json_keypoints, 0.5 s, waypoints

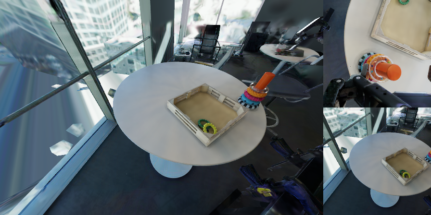R 465 -203 284, 15 47 -87, 85 39 36, 88. Camera 344 473 449, 61 -34 -72, -48 -88 1
{"arm": {"points": [447.1, -259.1, 388.9, 419.4, -224.1, 265.2, 510.7, -181.9, 303.5]}}

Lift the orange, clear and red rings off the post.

{"arm": {"points": [458.4, -362.5, 264.3, 433.3, -270.9, 173.3, 538.1, -287.1, 191.8]}}
